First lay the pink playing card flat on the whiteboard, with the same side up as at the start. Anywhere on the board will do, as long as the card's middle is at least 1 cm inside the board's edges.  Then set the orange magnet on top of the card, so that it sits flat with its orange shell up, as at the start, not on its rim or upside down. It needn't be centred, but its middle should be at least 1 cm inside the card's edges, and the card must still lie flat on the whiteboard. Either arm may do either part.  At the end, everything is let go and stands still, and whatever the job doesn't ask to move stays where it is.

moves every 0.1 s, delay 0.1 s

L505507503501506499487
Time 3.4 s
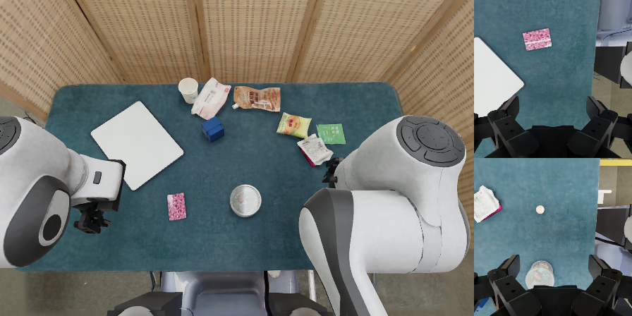C569 R555645279502600501498501400085e552562160 L429649279498600497498497400085e427561164

L511515505503513497487
L520529509502520497490
L524537511501525499500
L528547515500527500500
L528552516500527500500
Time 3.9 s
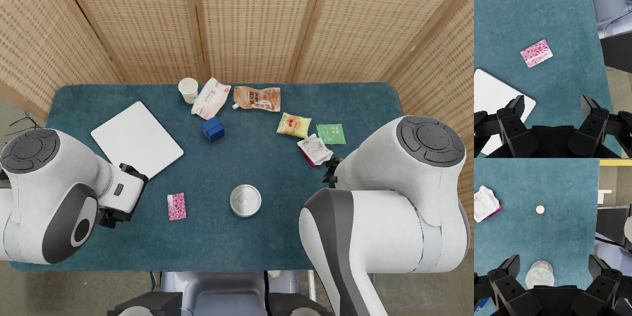C569 R555645279502600501498501400085e552562160 L437661283500600500465500406072e425559171

L525557514500526500500
L523557514500526500500
L519559511500527499500
L516560510500526499500
L511554507501526499500
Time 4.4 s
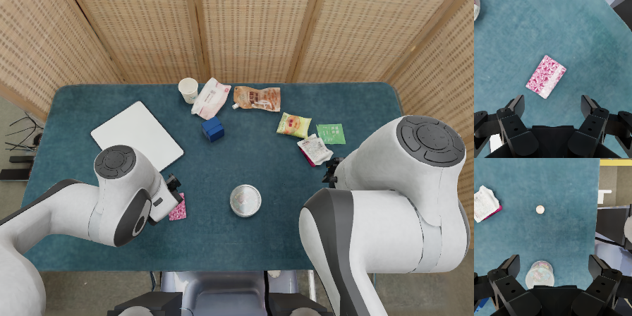C569 R555645279502600501498501400085e552562160 L449691289500600499424499435072e428554200

L508547505501527500500
L504534504500526500500
L501527504500526500500
L501516503500518499500
L500510501500510499500
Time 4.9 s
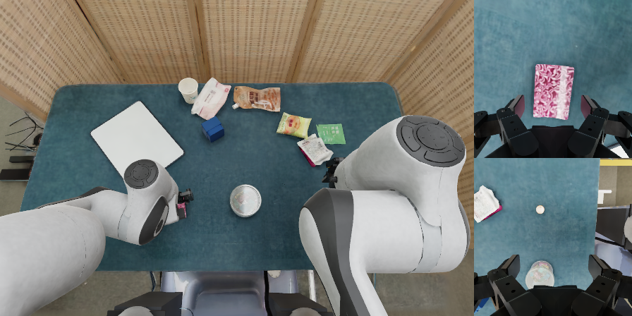C569 R555645279502600501498501400085e552562160 L452711290499600500403499477072e435558223

L500504500500505500500
hold
hold
hold
hold
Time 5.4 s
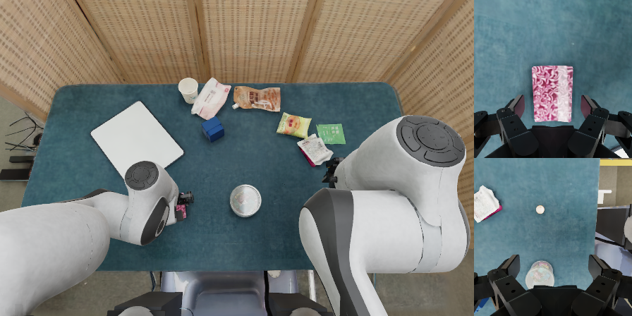C569 R555645279502600501498501400085e552562160 L452712290500600500401500484072e436559226

L501504501
L501506500
L501507500
L501506500
L501506500
L501506500
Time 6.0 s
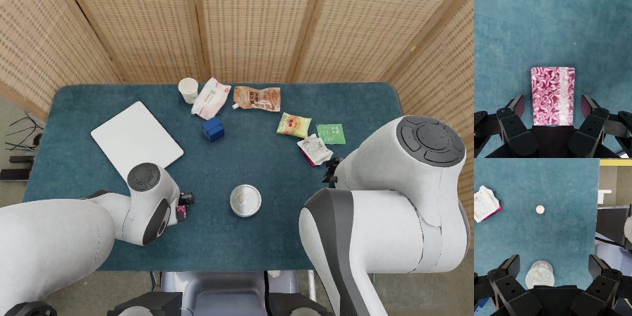C569 R555645279502600501498501400085e552562160 L452715290500600500401500484072e437560228

L500507500
L500507500
L500505500
L501503501
L500502501
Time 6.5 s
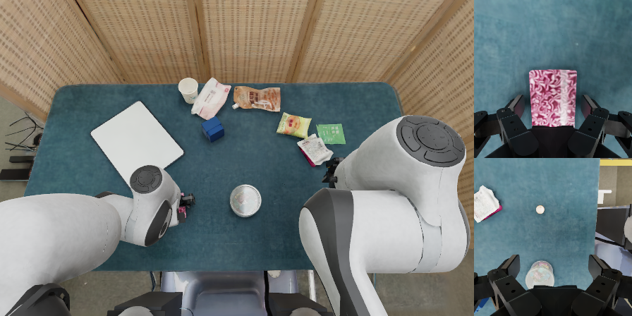C569 R555645279502600501498501400085e552562160 L452718290499600500401500484072e438561232

L500503500
L500504500
L500500500
hold
L500499500
hold
L500497500
L500496499
L500496499
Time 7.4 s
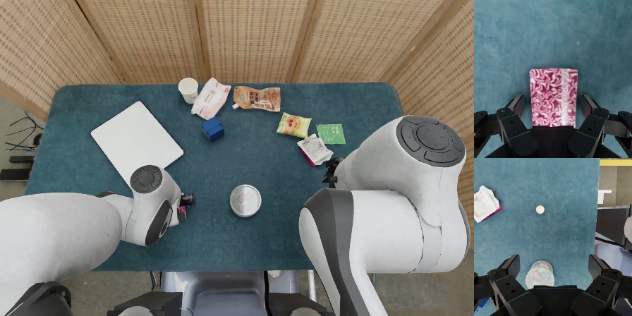C569 R555645279502600501498501400085e552562160 L452718290500600500401500484072e438562232

L500498499
hold
hold
L500499499500500500460
L500499499500500500460
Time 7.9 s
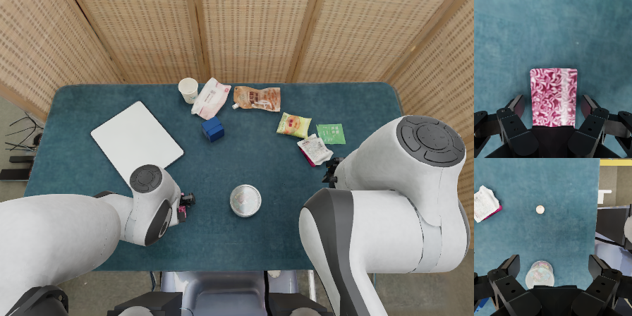C569 R555645279502600501498501400085e552562160 L452718290500600500401500484070e437561231

L500499499500500500460
L500499500500500500460
L499500499500500500460
L499500500500500500460
L499500500500500500460
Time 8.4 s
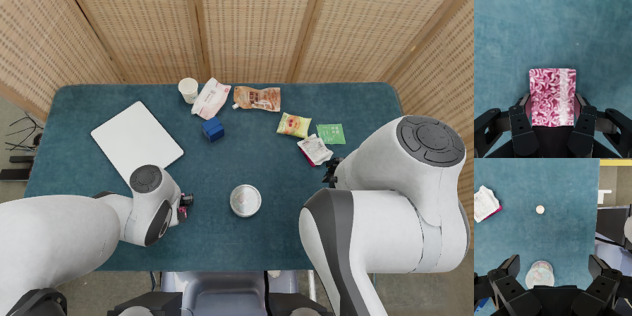C569 R555645279502600501498501400085e552562160 L453717290500600500401500484052e437561230

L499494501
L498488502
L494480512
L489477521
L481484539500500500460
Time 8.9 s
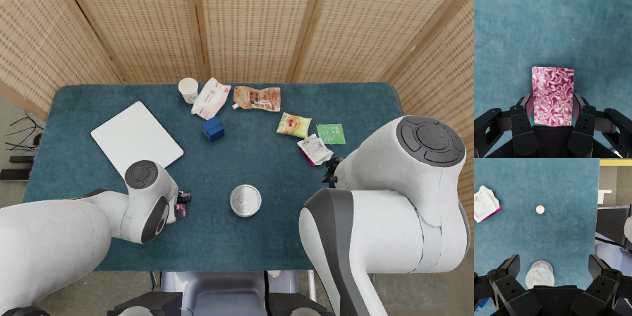C569 R555645279502600501498501400085e552562160 L451712293500600501401500484046e436559228

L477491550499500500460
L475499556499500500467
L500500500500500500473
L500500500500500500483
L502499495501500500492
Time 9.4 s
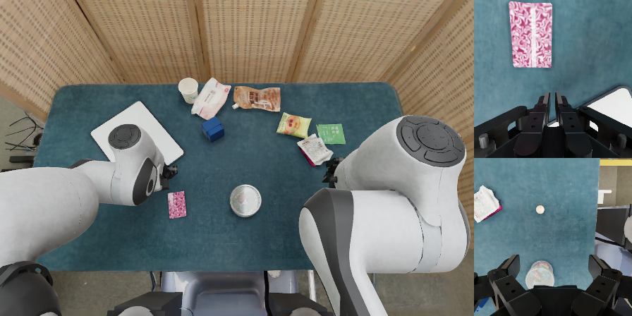C569 R555645279502600501498501400085e552562160 L443709308500600500401500483004e433562233

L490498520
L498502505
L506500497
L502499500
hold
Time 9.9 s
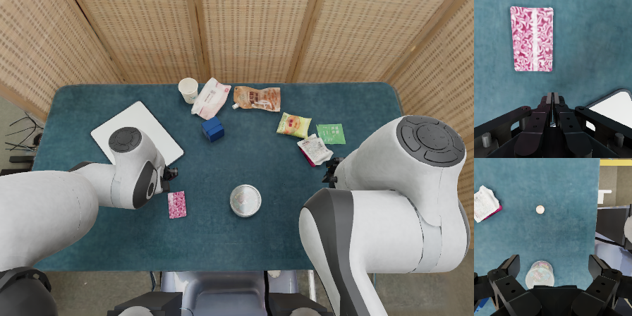C569 R555645279502600501498501400085e552562160 L442709310500600500401500483001e434561232

hold
hold
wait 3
L505500493499500500540
L509500486498501500540
L516499472498501500540
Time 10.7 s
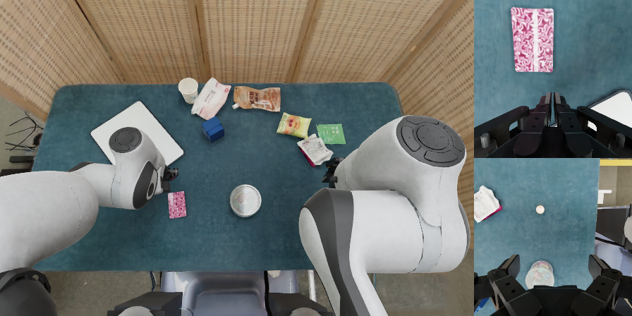C569 R555645279502600501498501400085e552562160 L443709308500600500401500484009e434561231

L519498465499500500540
L519503463500500500540
L517507468501500500540
L509511482501500500533
L504510492500500500525
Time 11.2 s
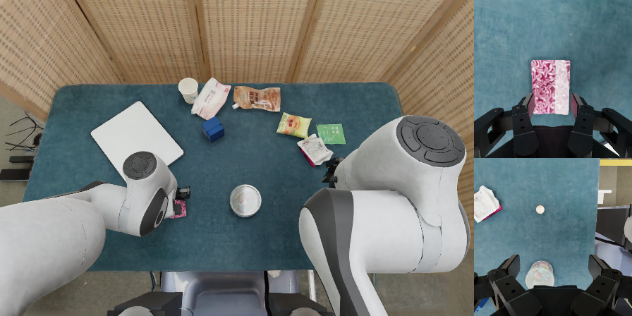C569 R555645279502600501498501400085e552562160 L452710292500600499401499485052e435558225

L500506500500500500516
L500503501500500500508
hold
hold
hold
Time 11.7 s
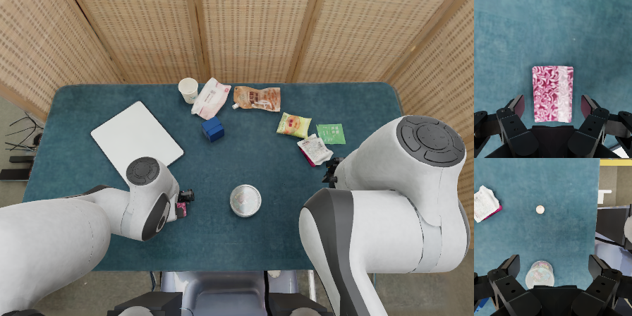C569 R555645279502600501498501400085e552562160 L452712292500600499401500485072e436559227

L500503499
L500506499
L500508499
L500508500
L500507500
L500507501
L501508501
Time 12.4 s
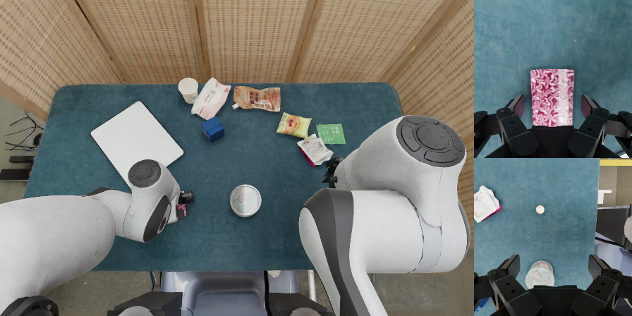C569 R555645279502600501498501400085e552562160 L452716291500600499401499485072e436560230

L501508501
L500505501
L500504501
L500503501
L500505501
